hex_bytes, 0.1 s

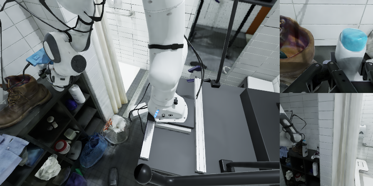R -511 528 564, -80 45 39, 43 -2 90, 38. Camera 997, 0 80 61, 100 0 0

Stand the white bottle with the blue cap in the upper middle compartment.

7C57F475680781E801FF0
